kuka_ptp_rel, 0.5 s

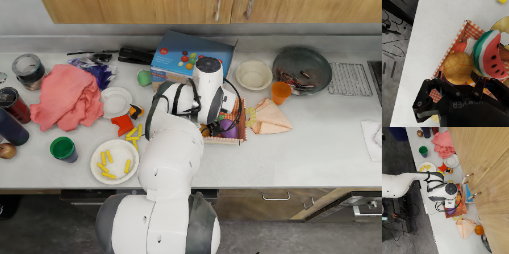R joints 7 33 -17 -95 9 125 48, 672 -90 86, -2 -2 -100, 87 49 -3, 88. Camera 157 -56 1073, 46 2 -89, 4 -100 0

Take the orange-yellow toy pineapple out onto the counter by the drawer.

PTP_REL {A1 0.16, A2 0.08, A3 -0.07, A4 -0.40, A5 -0.09, A6 0.65, A7 0.11}
